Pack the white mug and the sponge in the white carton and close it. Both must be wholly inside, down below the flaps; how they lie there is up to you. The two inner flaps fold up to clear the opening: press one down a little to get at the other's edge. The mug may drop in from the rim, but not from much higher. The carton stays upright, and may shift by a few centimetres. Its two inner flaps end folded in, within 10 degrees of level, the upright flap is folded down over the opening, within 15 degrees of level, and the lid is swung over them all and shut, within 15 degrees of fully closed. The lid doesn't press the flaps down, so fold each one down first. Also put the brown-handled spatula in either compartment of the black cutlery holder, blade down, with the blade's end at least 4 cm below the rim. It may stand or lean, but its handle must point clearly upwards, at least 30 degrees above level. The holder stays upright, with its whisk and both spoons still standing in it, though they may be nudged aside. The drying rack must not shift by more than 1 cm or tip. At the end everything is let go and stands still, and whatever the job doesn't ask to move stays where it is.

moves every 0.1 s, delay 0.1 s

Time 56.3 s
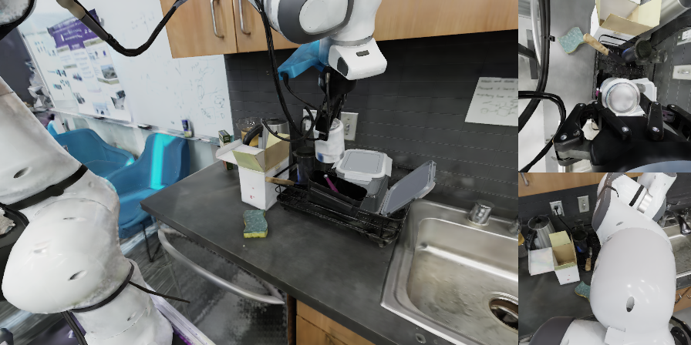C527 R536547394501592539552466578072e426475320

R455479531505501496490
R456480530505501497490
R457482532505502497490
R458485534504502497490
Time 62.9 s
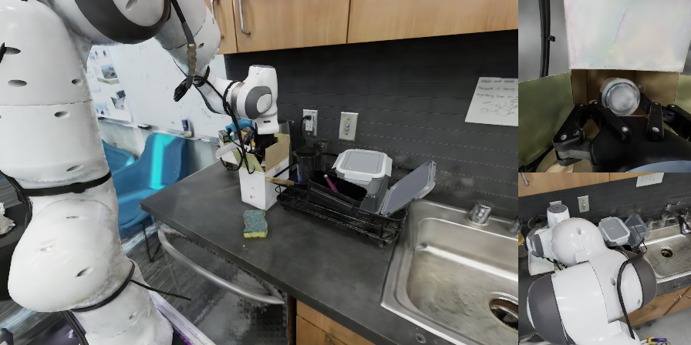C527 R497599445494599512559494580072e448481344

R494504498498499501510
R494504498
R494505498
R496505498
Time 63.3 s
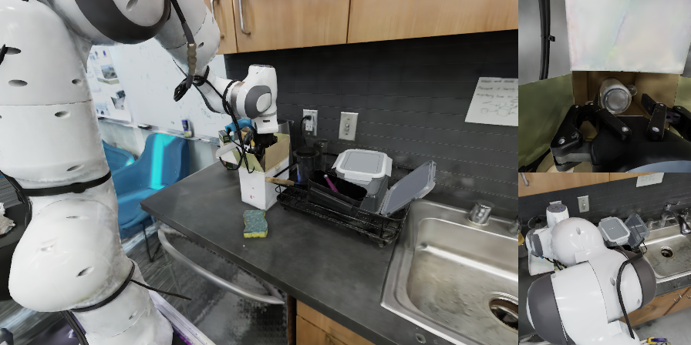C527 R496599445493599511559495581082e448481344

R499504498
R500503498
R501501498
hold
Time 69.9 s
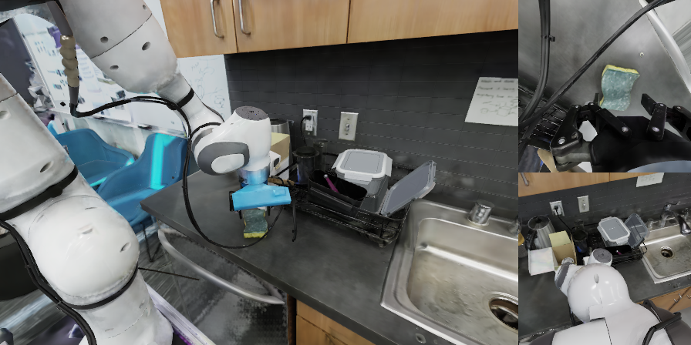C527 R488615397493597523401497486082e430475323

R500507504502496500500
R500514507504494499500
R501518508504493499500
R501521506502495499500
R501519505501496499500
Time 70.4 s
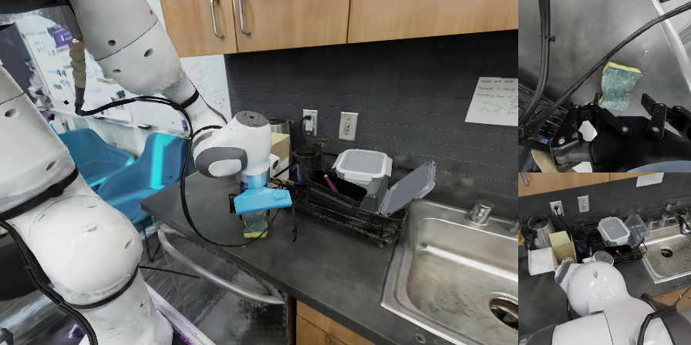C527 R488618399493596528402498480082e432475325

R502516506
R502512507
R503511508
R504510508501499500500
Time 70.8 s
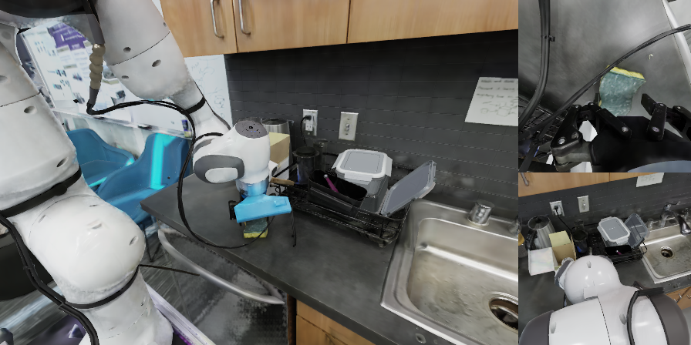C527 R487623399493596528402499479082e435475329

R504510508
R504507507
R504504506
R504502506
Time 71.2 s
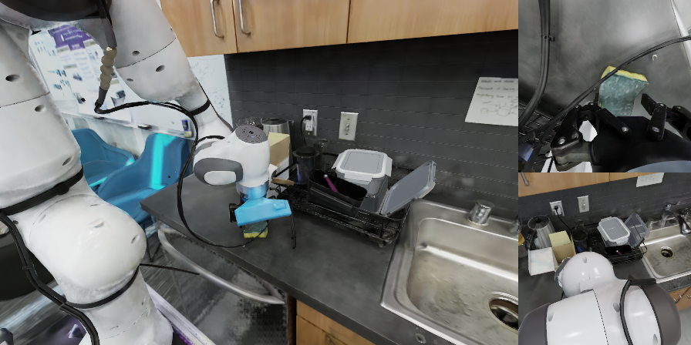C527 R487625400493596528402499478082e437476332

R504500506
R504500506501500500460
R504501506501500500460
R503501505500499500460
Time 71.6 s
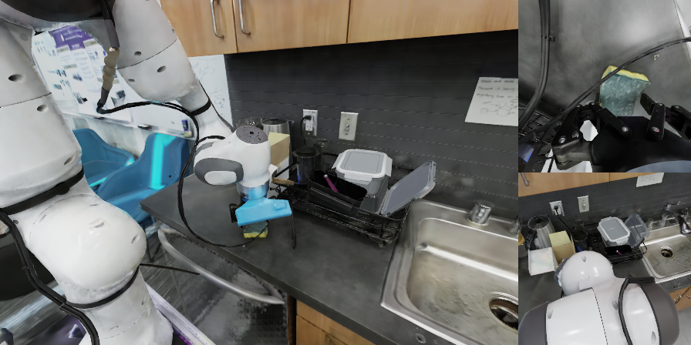C527 R487625400493595529402500478070e437476332

R502502503500499500460
R501501501500500500460
R500501500500500500460
R500501500500500500460
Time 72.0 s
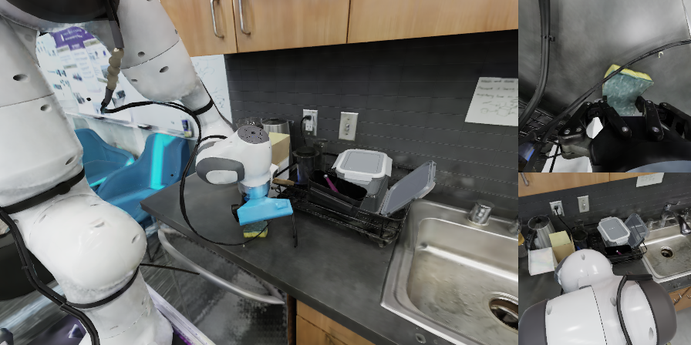C527 R488625401493595529403500478055e438476333

R500500500500500500460
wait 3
R498485496501500501490
R496471492503501501490
R494451487505501502490
R491434482508502504490
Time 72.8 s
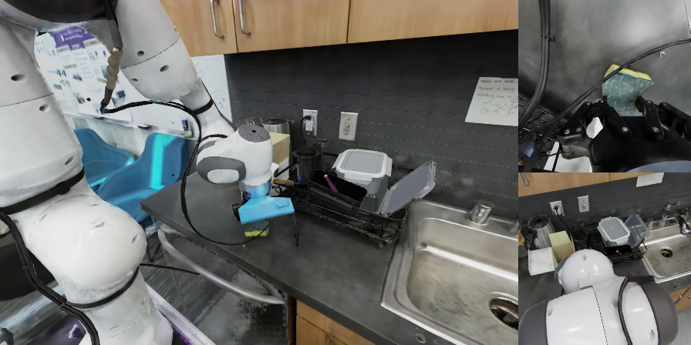C527 R489622401493595530403501477055e435476328

R487423479511502506490
R485418477514502507490
R482419476515501508490
R481421476515501508490
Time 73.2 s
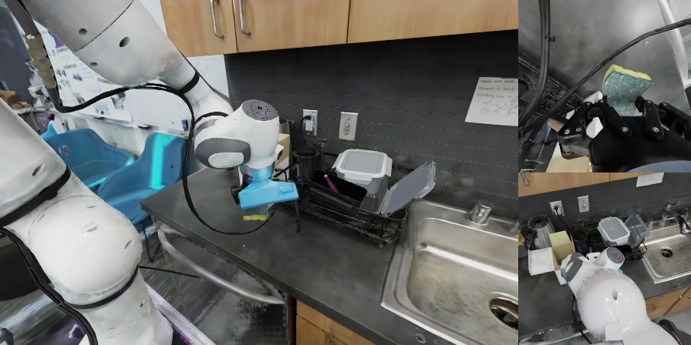C527 R489601399488590542403497477055e424476310

R481424477515501508490
R481427477514501508490
R486430486509506507490
R492432495504510505490
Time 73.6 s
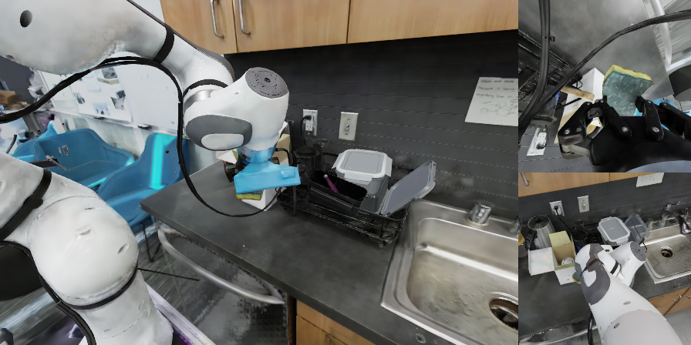C527 R487579396482580557403494477055e411481294

R499445508496516502490
R504458517489519500490
R507472523484522498490e479497525
R512481527481524497490e486491537
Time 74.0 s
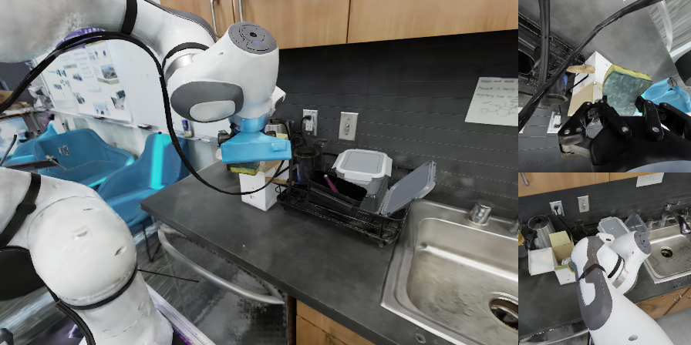C527 R487563402489581558401492492055e403484291

R516487531481525496490
R519490534481525496490
R519495538484524496490
R519498541485523496490
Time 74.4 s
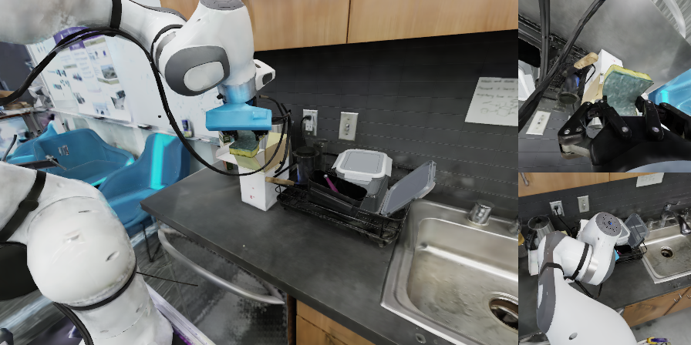C527 R489558413504588547401497515055e401481301

R518501541487521497490
R517504542489520497490
R516506542492518496490
R515507539493516496490
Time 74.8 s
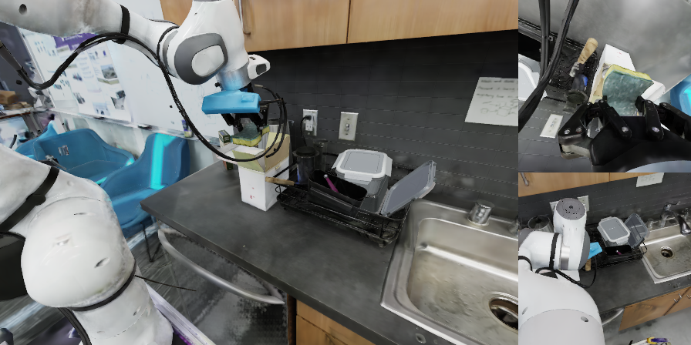C527 R491557426514592537405502531055e404478312

R512507529494513497490
R512505524495511497490
R512504519496510497490
R511503517496510497490
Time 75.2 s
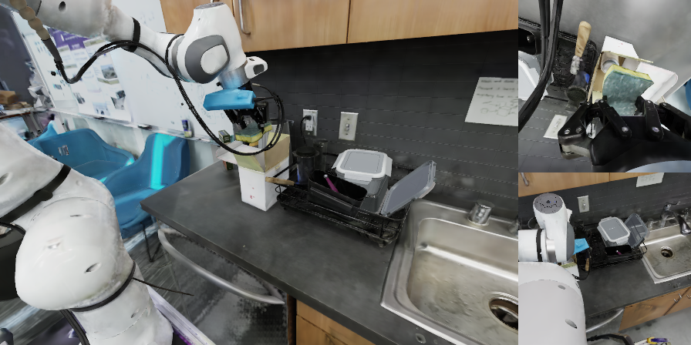C527 R492559435519593533408505539055e409476320

R509503514496509497490
R508503512496508497490
R508502508497507497490
R508502507497506497490
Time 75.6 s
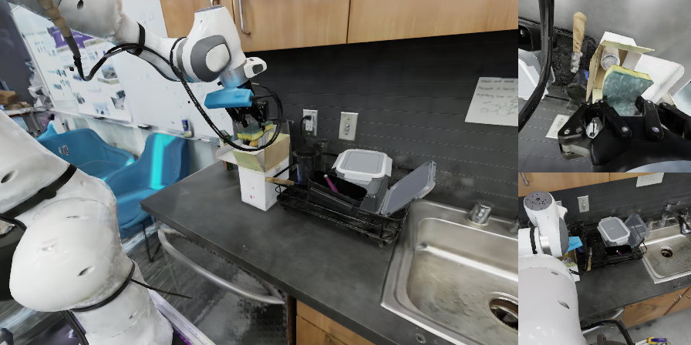C527 R493559440521593530410507544055e412476324

R508502506497506497490
R507502507497506497490
R507502506497506497490
R507502503498505498490
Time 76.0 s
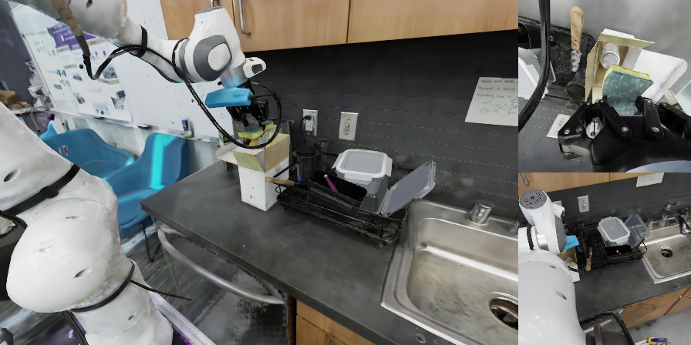C527 R493560443523593529411508546055e413476326

R507502500498505498490
R507502498498504498490
R506501497498504497490
R506501497498504497490
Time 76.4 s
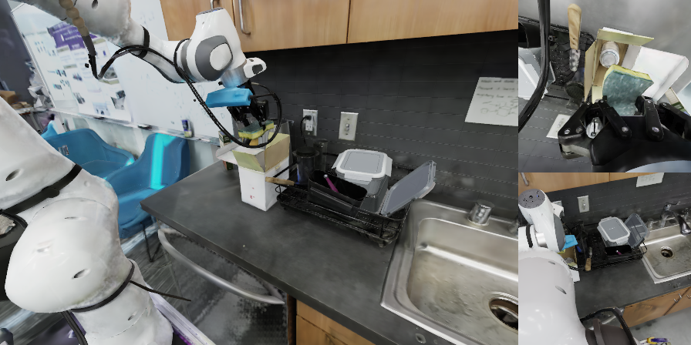C527 R494560443523593528412508547055e414476327

R504501498498503498490
R503500498
R502500498
hold
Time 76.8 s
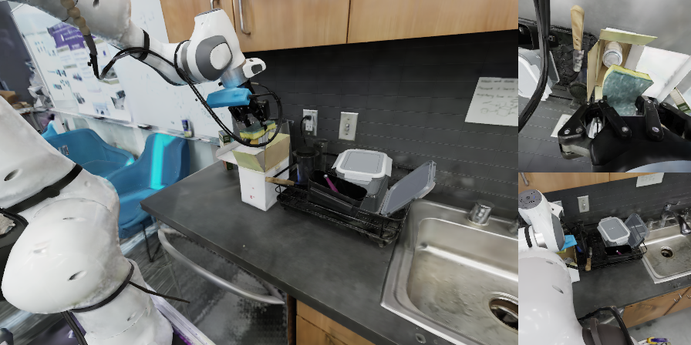C527 R495560443526593527413510549055e414476328

hold
hold
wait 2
R500513502498499500490
R500525505495497500490
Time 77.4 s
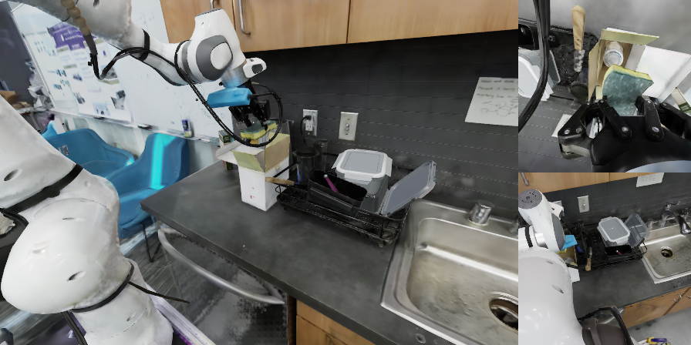C527 R495560443526593526413511549055e415476329

R502539507493496499490
R503547509493495500490
R505546511494495500490
R505544510496496501490
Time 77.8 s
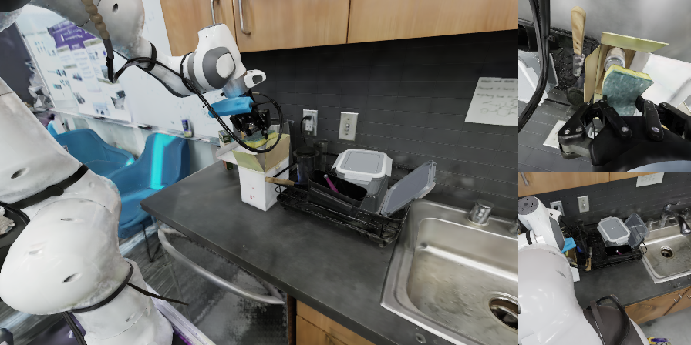C527 R495572443527595519412516544055e421476332

R505541509497497502490
R504538508498498503490
R503534506499499504490
R501525506500499503490
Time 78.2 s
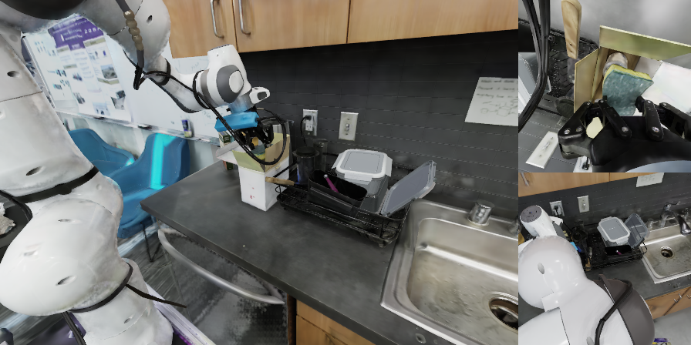C527 R497584444524596515411516542055e430476337

R500521505501499503490
R500517504501499503490
R499515504
R500513503
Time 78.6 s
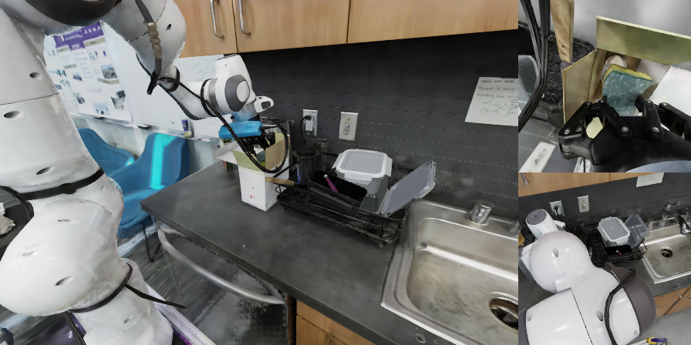C527 R497590444521597514410514541055e435477338

R500512503501500501490
R500512502501500502490
R500511502
R500511502
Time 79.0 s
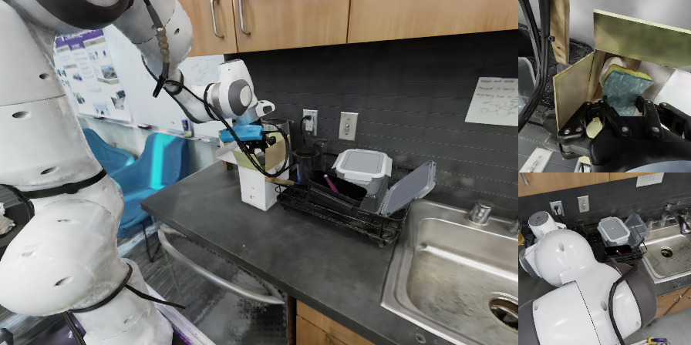C527 R497593444519597513410512541055e438478339

R500509502501500501490
R500506502
R500503502
R500502502501500500514
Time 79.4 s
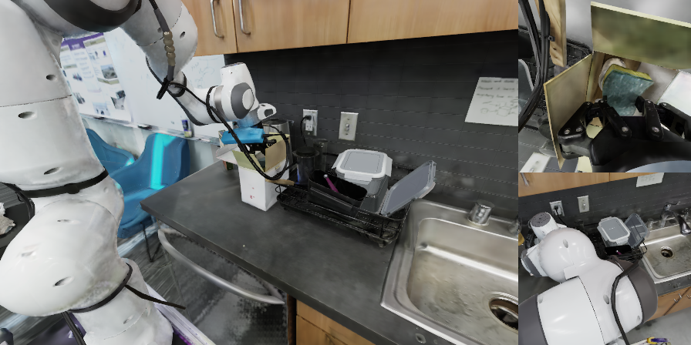C527 R497594444518597513410511541055e440478340

R500502502501500500510
R500502501501499500510
R500502501
hold
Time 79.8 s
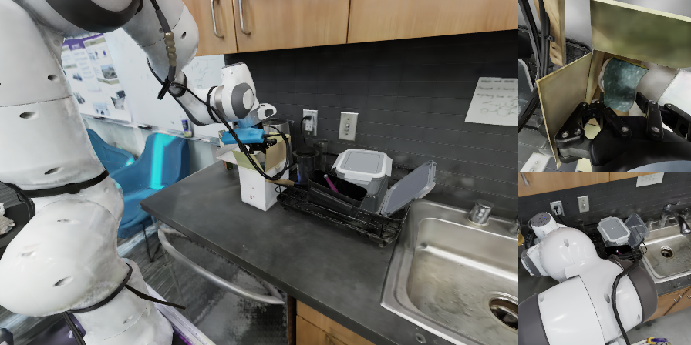C527 R497595445518597514410511542065e440478340

hold
R499502499
R499501499
R498501499
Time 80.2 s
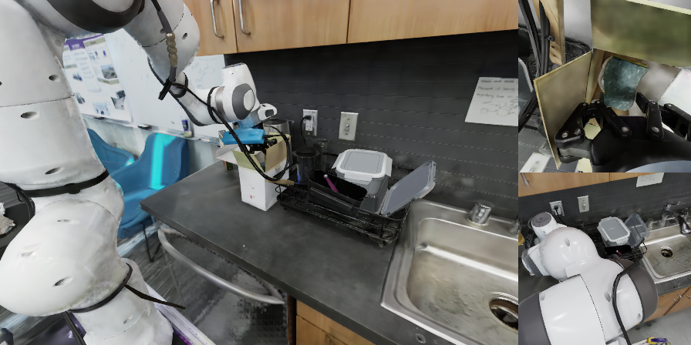C527 R498595445518597514410511542065e441478340

R498501499
R499501499
R499500498
hold
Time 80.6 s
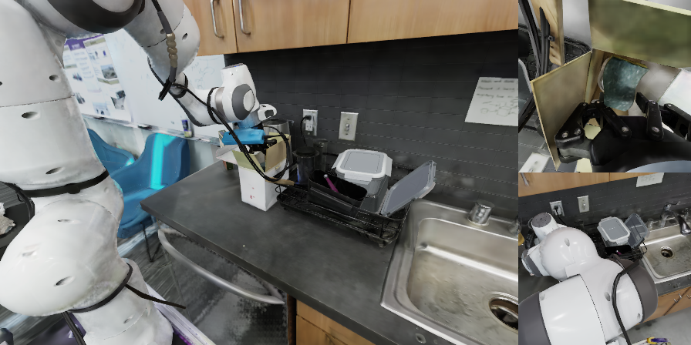C527 R497595445518597514409511541065e441478340

hold
hold
hold
R499477496501504497500
R498456493502508495500
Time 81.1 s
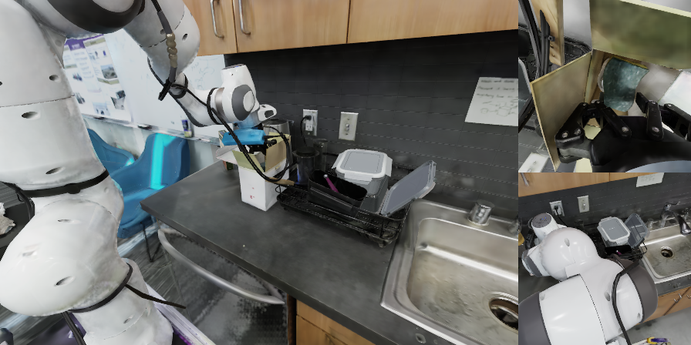C527 R497595445518597514409511541065e438478339

R489441483502510498460
R480434472500512500460
R470437459497511505460
R464444451495509509460
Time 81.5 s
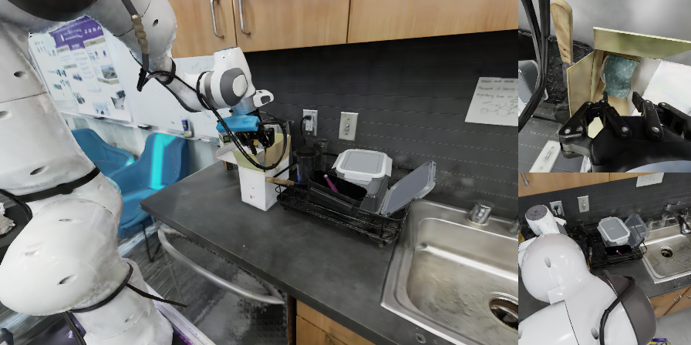C527 R495579442520597515414510550043e426476334

R459452445495508511460
R458457443495508513467
R459474446496506511477
R460488449497504509486
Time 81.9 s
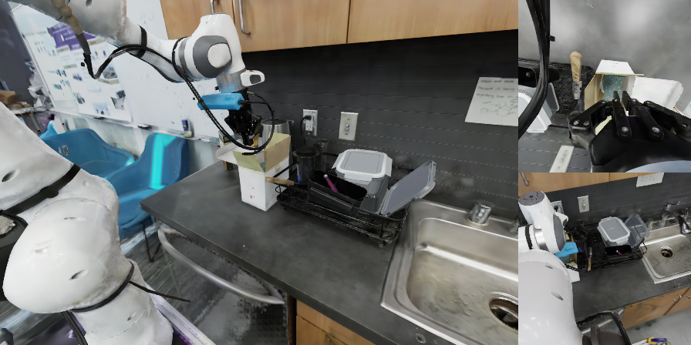C527 R484564427511599509417504556005e410477324

R463499454497503506500
R471519467498502505500
R480534480498501503500
R487544490499501503500
